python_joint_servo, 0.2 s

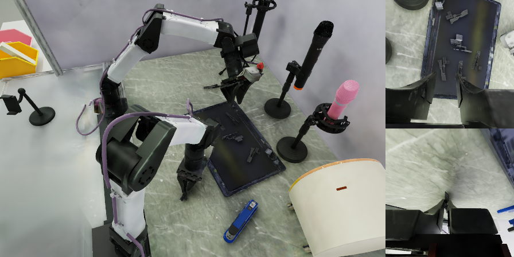R joints 37 105 61 -54 2 -13, 197 -174 12, -10 -12 -99, 76 -65 0, 9. L joints -17 134 121 -56 43 44, 459 66 105, 6 -73 -68, -94 -27 21, 41. Camera 118 -482 741, 19 59 -79, 96 -29 1
right.servo_j([0.641, 1.841, 1.057, -0.937, 0.031, -0.218])
right.gripper.move(0.009)
left.servo_j([-0.304, 2.345, 2.105, -0.972, 0.756, 0.766])
left.gripper.move(0.041)

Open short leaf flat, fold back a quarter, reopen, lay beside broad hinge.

right.gripper.move(0.000)
left.servo_j([-0.303, 2.360, 2.101, -0.976, 0.753, 0.766])
left.gripper.move(0.042)
